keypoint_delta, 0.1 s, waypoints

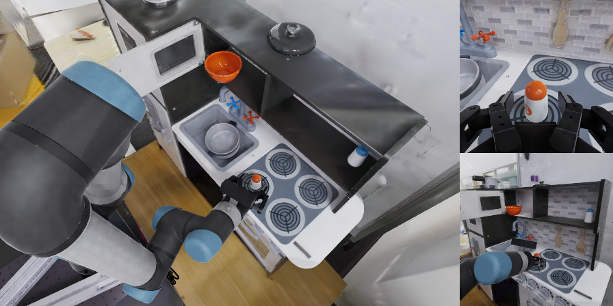R 75 751 353, 49 42 76, 83 1 -55, 58. Camera 1313, 0 85 52, 100 0 0

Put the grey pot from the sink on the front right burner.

R482431515487539486500538471
